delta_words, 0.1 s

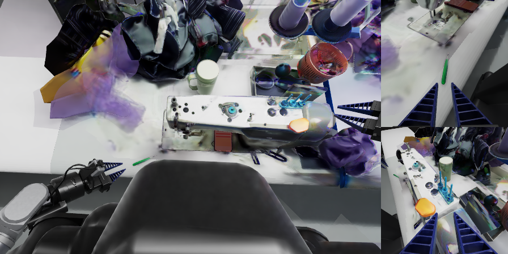R 435 532 218, -74 49 46, 53 0 85, 29. L -269 784 85, 68 59 44, 54 0 -84, 25. Camera 865, 0 95 30, 100 0 0

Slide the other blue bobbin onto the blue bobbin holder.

R right 2 up 2 near 2 open 1 L right 0 open 1
